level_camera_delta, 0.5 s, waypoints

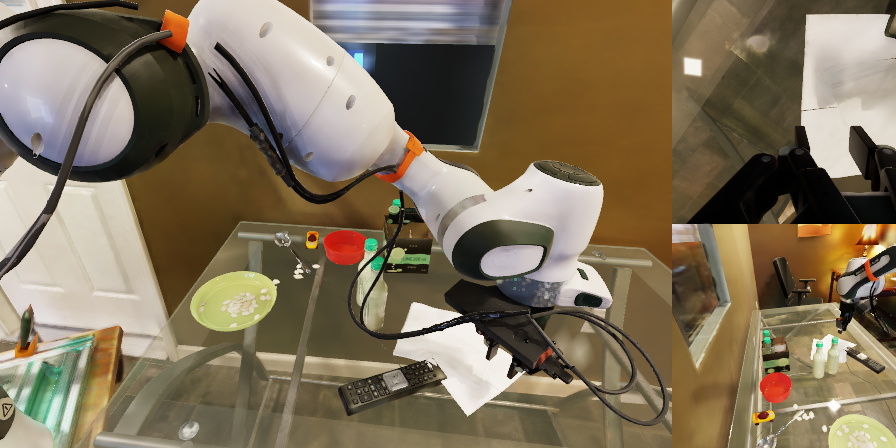R 283 478 379, 6 100 4, -53 0 85, 36. Camera 546, 1 50 87, 100 -1 0

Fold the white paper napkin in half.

R522521503499500499501
